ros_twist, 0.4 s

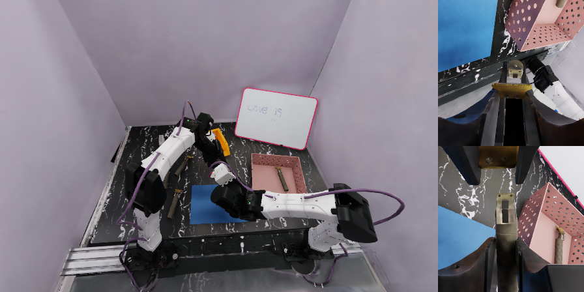R 248 -29 155, 93 0 -35, 22 -78 58, 22. L 294 23 202, -4 -57 -82, 21 -81 55, 25. Camera -124 68 826, 64 -4 -76, -5 -100 1

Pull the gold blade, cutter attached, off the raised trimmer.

right_twist: {linear: {x: 0.000, y: -0.001, z: 0.001}, angular: {x: 0.00, y: 0.00, z: 0.01}}
right_gripper: {position: 0.000}
left_twist: {linear: {x: 0.000, y: 0.001, z: 0.003}, angular: {x: 0.00, y: 0.00, z: 0.00}}
left_gripper: {position: 0.000}
